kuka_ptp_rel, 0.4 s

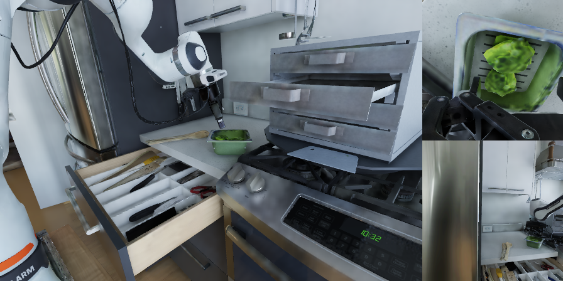R joints -10 17 20 -106 -26 132 66, 672 58 107, 21 -20 -96, 67 74 -1, 88. Camera 60 -500 339, 66 67 -33, 69 -72 -7

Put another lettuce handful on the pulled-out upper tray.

PTP_REL {A1 0.06, A2 -0.04, A3 -0.09, A4 -0.04, A5 0.06, A6 0.03, A7 -0.06}
GRIP(88.0)
